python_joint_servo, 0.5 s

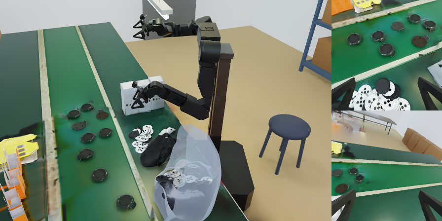R joints -63 46 59 -129 -19 -48 81, 581 -202 530, 96 0 -29, 9 -95 30, 99. L joints 5 -6 2 114 4 1 -68, 553 243 243, 78 4 -63, 3 -100 -2, 99. Torso joints 20. Base. Camera 312 1725 1205, 3 -82 -56, -100 -3 0
right.servo_j([-1.101, 0.794, 1.034, -2.251, -0.335, -0.845, 1.408])
right.gripper.move(0.099)
left.servo_j([0.084, -0.106, 0.035, 1.984, 0.076, 0.023, -1.182])
left.gripper.move(0.099)
torso.move(0.020)
base.move(0.000, 0.000, 0.000)

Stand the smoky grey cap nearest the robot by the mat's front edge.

base.move(0.024, 0.000, -0.040)
